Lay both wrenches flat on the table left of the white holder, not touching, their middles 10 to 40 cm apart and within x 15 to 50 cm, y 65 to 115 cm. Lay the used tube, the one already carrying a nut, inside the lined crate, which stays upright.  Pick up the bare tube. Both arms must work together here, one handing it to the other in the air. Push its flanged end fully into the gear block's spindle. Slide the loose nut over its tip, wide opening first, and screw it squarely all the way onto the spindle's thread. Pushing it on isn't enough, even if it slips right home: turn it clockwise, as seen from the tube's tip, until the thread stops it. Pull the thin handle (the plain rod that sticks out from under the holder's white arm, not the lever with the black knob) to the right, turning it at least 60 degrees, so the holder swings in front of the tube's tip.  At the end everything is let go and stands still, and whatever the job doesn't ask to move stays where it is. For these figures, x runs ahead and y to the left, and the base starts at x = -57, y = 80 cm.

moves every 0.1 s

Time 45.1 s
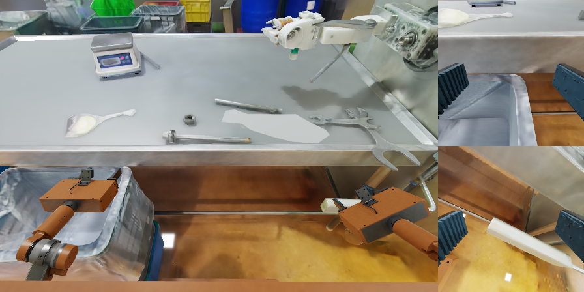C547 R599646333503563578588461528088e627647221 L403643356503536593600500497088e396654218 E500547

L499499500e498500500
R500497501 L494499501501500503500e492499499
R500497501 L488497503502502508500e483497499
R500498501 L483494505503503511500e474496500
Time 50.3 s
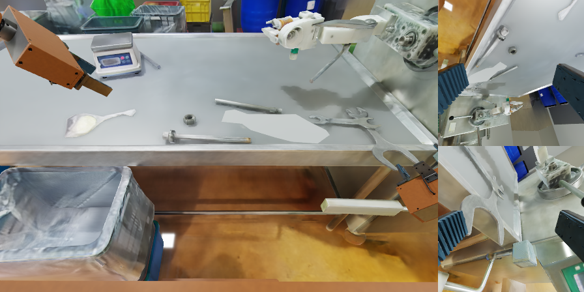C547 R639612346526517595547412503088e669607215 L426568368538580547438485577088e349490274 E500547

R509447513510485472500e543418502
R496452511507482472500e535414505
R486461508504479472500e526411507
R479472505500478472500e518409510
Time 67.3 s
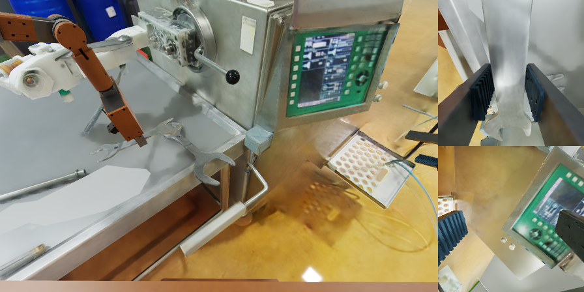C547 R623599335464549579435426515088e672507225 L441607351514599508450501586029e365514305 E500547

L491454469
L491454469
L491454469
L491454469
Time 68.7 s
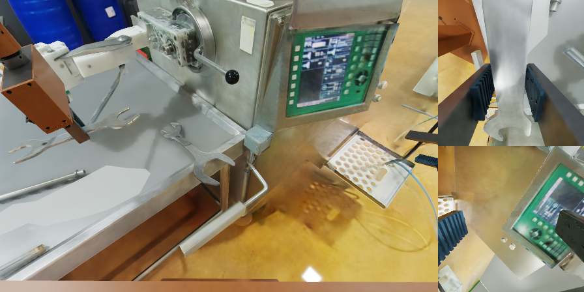C547 R623599335464549579435426515088e672507225 L422581330510599507447500585029e346507285 E500547

L411490459496493505490e441537451
L413495453496493505490e445544448
L424500454497493504490e455546451
L443504461497494503490e468541460
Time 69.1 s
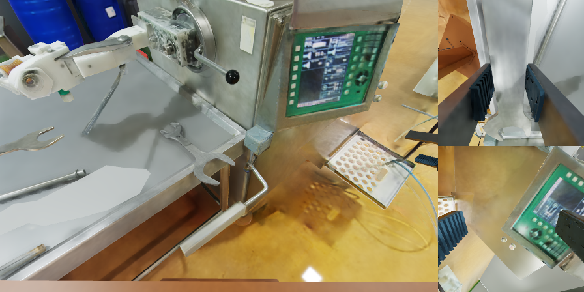C547 R623599335463549579435426515088e672507225 L382579309500600500438500578029e323525263 E500547

L467504475498496501490e482527476
L488502491e493512490
L498500498
hold
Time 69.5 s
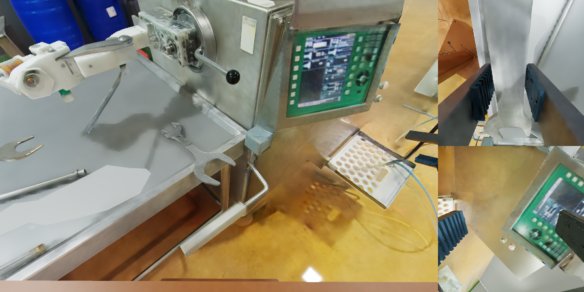C547 R623599335464549579435426515088e672507225 L377580305500600499436500577029e319532258 E500547

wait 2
L495502504501499499490e498505497
L481507514504495497490e492518489
L461515524507489495490e486535478
L440526527509483494490e483551468
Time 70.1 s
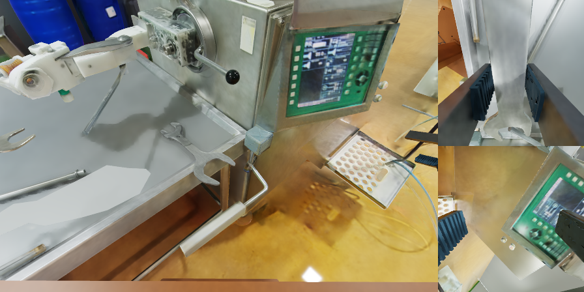C547 R623599335464549579435426515088e672507225 L365584312504600508428497570029e316541251 E500547

L421539521508478494490e485562458
L406553506505474495490e490568451
L398566486502472497490e497569445
L399577463498473498490e505567443
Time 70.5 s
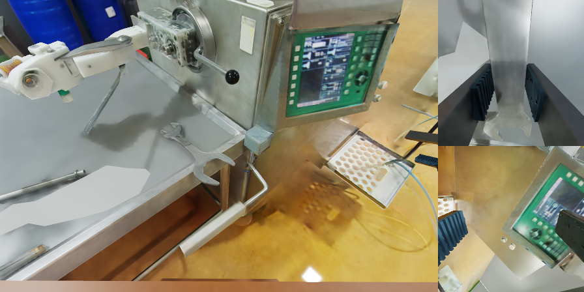C547 R623599335464549579435426515088e672507225 L329604315503599516409496542029e312565234 E500547

L413577448496476498490e512562447
L431574439494479499490e516550453
L453560444494484499490e515537463
L475537463496490499490e510521478
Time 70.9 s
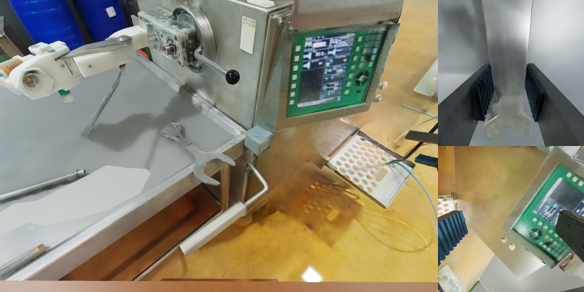C547 R623599335464549579435426515088e672507225 L298634292501600509401500513029e317586214 E500547

L492514486498496499490e504508492
L499502497
hold
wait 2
L500502501
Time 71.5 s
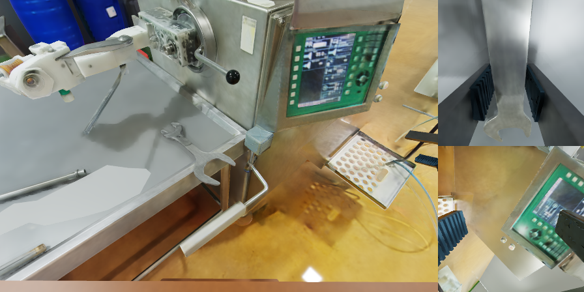C547 R623599335464549579435426515088e672507225 L296637289501600508400500509029e318588213 E500547

L500504500
L500504500
L500504500
L500503500
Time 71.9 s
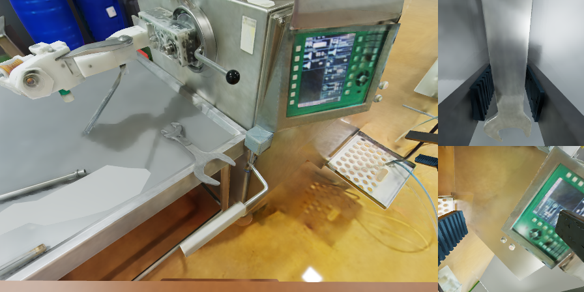C547 R623599335464549579435426515088e672507225 L296639289501600508400500509029e318589212 E500547

L501503500
L500504500
L500504499
L500504499
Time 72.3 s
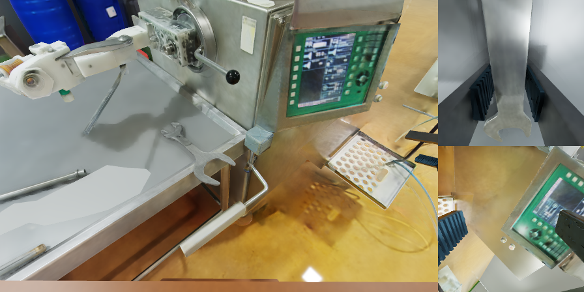C547 R623599335464549579435426515088e672507225 L296640289501600508400501509029e319589212 E500547

L500502500
L500502500
L500503500
L500503500
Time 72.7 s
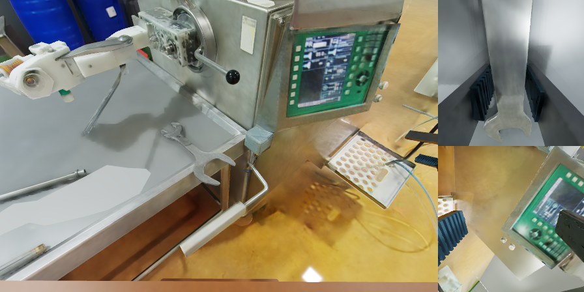C547 R623599335464549579435426515088e672507225 L296641289501600508400501509029e319589212 E500547

L500503500
L500504500
L500503499
L500503499
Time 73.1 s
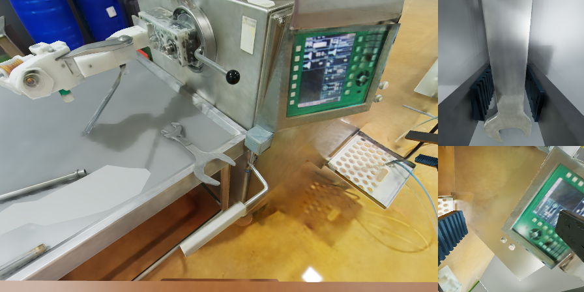C547 R623599335463549579435426515088e672507225 L296642289501600508400500509029e319590212 E500547

L500504500
L500500500
L500500500
L500500499
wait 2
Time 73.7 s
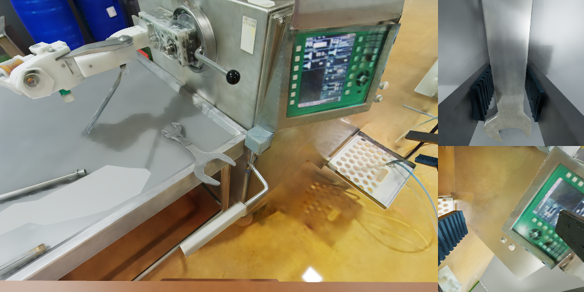C547 R623599335464549579435426515088e672507225 L296642289501600508400500510029e319590212 E500547

L500500499500500500526
L500500499500500500526
L500500500500500500521
L500500500500500500509
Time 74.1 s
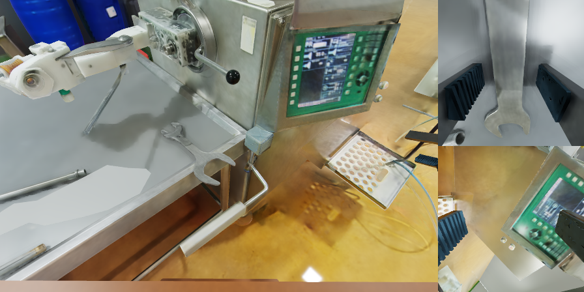C547 R623599335464549579435426515088e672507225 L296642289501600509400500510054e319590212 E500547

hold
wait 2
L504479496500498500500
L508458491500496500500
L513453485501492501500
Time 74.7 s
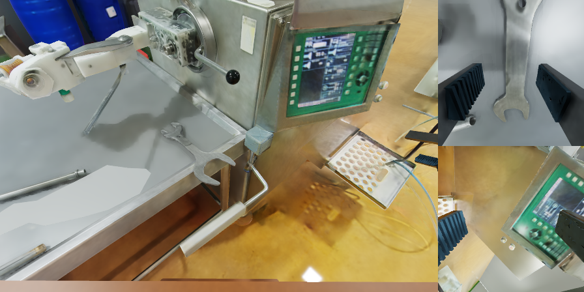C547 R623599335464549579435426515088e672507225 L299631285501600508400500504054e319589211 E500547

L519457478500489500500
L521458475500488500500
L521458475501488501500
L521458475501488501500
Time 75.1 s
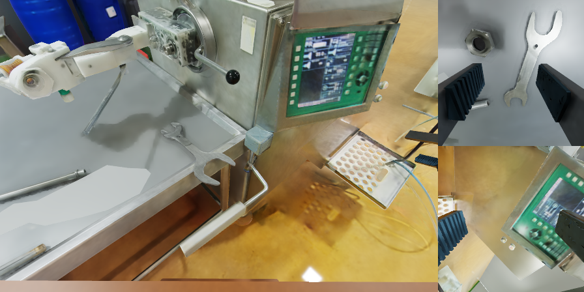C547 R623599335463549579435426515088e672507225 L308613274499600507401500486054e319590211 E500547

L521458475501488500500
L511475487501494500500
L502493499
hold
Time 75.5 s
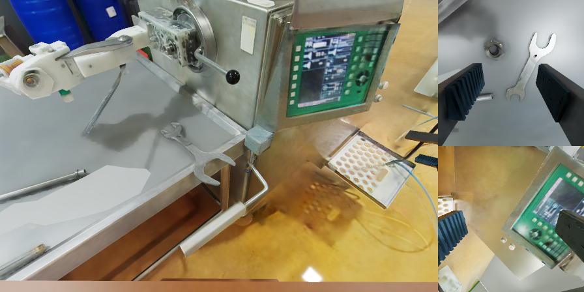C547 R623599335464549579435426515088e672507225 L312605269499600508402500479054e319589212 E500547

hold
L501500502500501500500e499498501
L503497507499506500500e497494505
L507493515499512500500e494487511
L512490523498517499500e491481516
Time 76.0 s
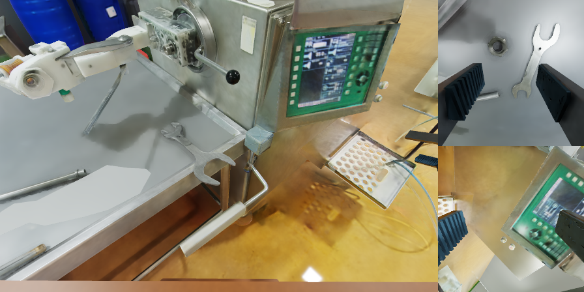C547 R623599335464549579435426515088e672507225 L314603272500600508401501488054e317587214 E500547

L517488528497522498500e489474521
L522487532496527498500e489469526
L528486535496530497500e490464532
L535484538495533495500e492459538
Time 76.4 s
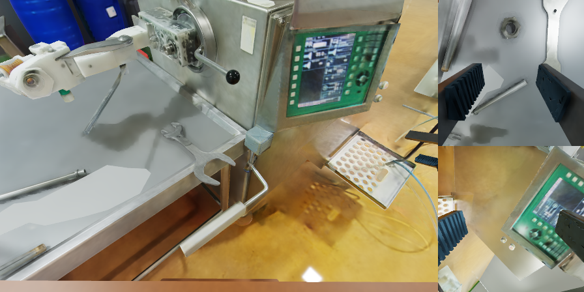C547 R623599335464549579435426515088e672507225 L324598286506600502404505526054e313574225 E500547

L542484538493535494500e495454544
L548485536492536493500e499450549
L553488534491536491500e505449553
L557488532491535490500e512447556
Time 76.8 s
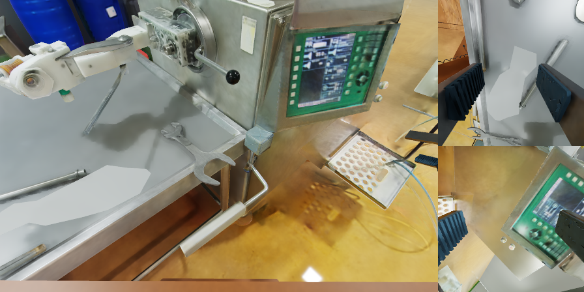C547 R623599335464549579435426515088e672507225 L344592301515598485432521571054e312554245 E500547

L562488530490533489500e520447560
L566491528489531488500e528448563
L568496526489529488500e537450563
L569499525490526487500e545453562
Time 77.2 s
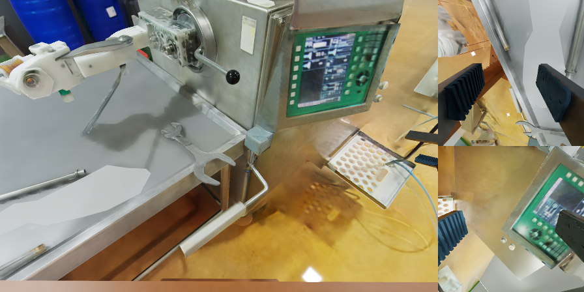C547 R623599335464549579435426515088e672507225 L376588314522589460483544588054e327530273 E500547

L570503525492522487500e553458560
L570509526494519489500e561463558
L569514527495516490500e569469555
L568520528497514491500e574475551
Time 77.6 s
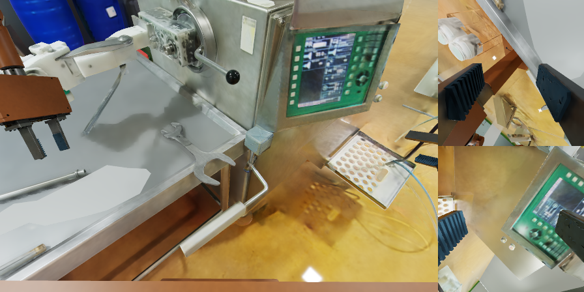C547 R623599335464549579435426515088e672507225 L403590324525581448512551585054e348516294 E500547

L565526530501512492500e578481545
L562530531504511494500e581487538
L557533532506511496500e583494532
L554536532509511497500e583499525
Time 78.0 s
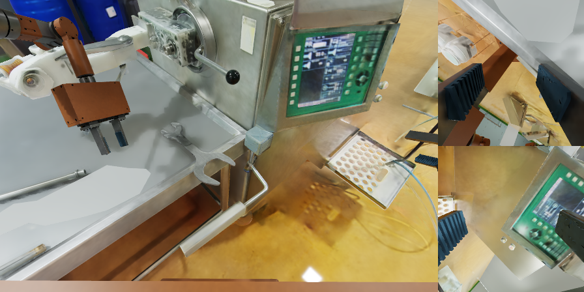C547 R623599335464549579435426515088e672507225 L433604339526582449534542584054e386510311 E500547

L550537533512512497500e580504518
L546536533513513498500e578508512
L543534532514513500500e575512507
L540531531514513501500e569514502
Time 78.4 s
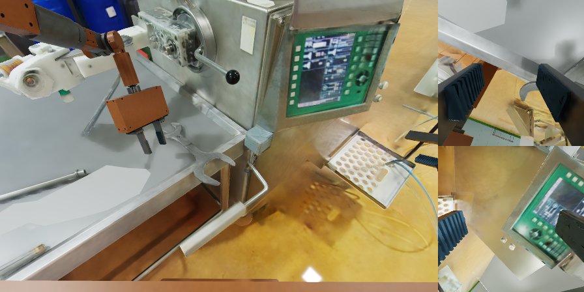C547 R623599335464549579435426515088e672507225 L452618353521590462551523583054e417513316 E500547

L538528529514514501500e563516498
L535524526514514501500e557516495
L533520523513513501500e550515492
L529516520512512501500e542515492
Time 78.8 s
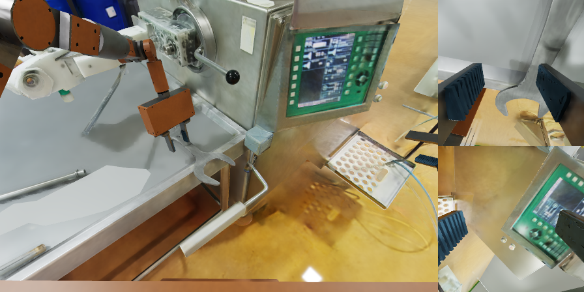C547 R623599335464549579435426515088e672507225 L467628365514597478566507575054e440519314 E500547

L525512516510511501500e534513492
L521509512507509501500e527512493
L516506508505507500500e519509494
L509504504503504500500e511504496
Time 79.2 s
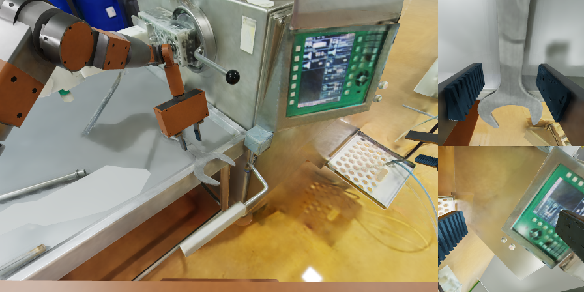C547 R623599335464549579435426515088e672507225 L475631369512598486575500567054e450524311 E500547

L503502502e504501498
hold
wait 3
L500501499
L500503499
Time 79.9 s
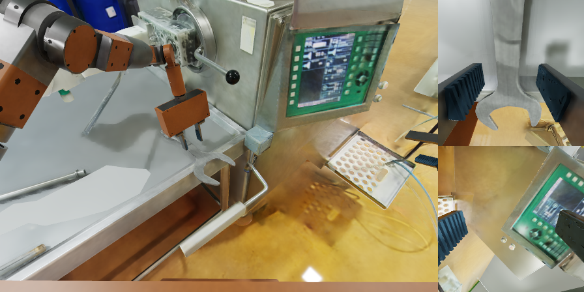C547 R623599335464549579435426515088e672507225 L476631370512598487575500566054e451524311 E500547

L500504499
L500504498
L500504498
L500503499
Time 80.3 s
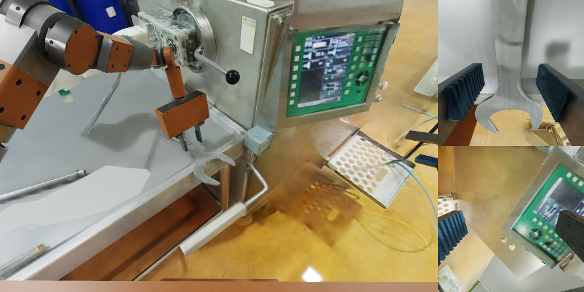C547 R623599335464549579435426515088e672507225 L475633370512598487575500566054e451524311 E500547

L500503499
L500504499e494498502
L500504498e493498502
L500504499
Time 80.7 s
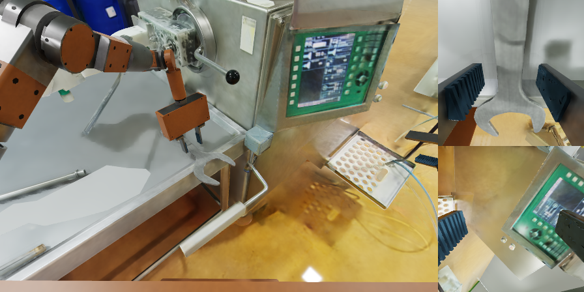C547 R623599335464549579435426515088e672507225 L475634369512599487575500566054e450525312 E500547

L500504499
L500503499
L500503499
L500504499
